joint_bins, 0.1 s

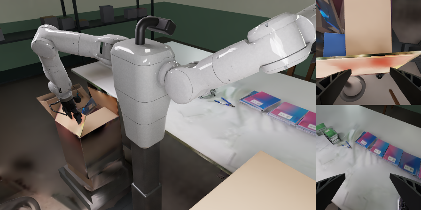R joints 88 -37 -85 -86 88 47 50, 459 -369 449, 50 31 -81, 52 -85 0, 89. L joints 13 49 53 -93 -53 8 -23, -109 555 -36, 16 3 -99, 12 -99 -1, 90. Camera -534 -645 779, 58 63 -52, 74 -68 0

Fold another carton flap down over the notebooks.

128 128 128 128 128 128 128 255 125 124 130 130 126 132 128 255
